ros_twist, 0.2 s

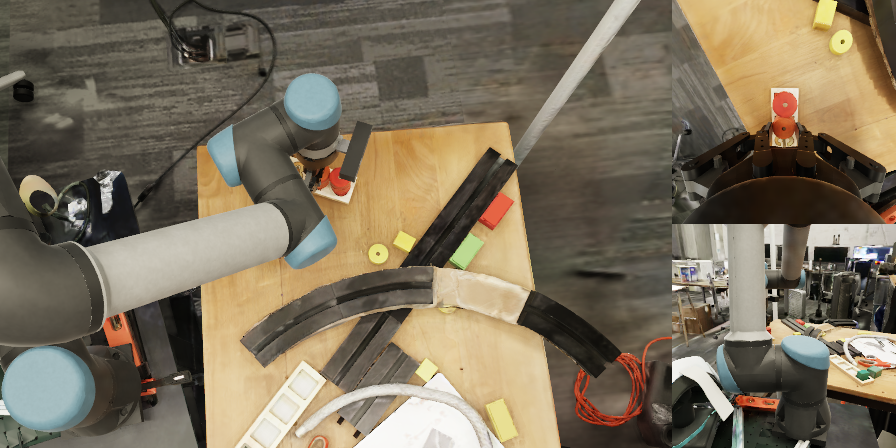R 455 286 67, 1 1 -100, -51 -86 -1, 36. Camera 394 -101 1181, 6 25 -97, 98 -22 0

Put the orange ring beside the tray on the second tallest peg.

twist: {linear: {x: -0.002, y: 0.001, z: -0.001}, angular: {x: 0.00, y: 0.00, z: 0.00}}
gripper: {position: 0.000}
